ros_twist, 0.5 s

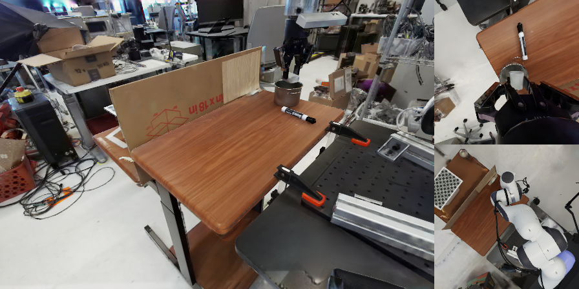R 555 -196 105, -1 1 -100, 36 93 1, 38. Camera 185 460 326, 63 -53 -57, -67 -74 -5

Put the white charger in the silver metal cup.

twist: {linear: {x: 0.002, y: 0.001, z: -0.073}, angular: {x: 0.00, y: 0.00, z: 0.00}}
gripper: {position: 0.000}
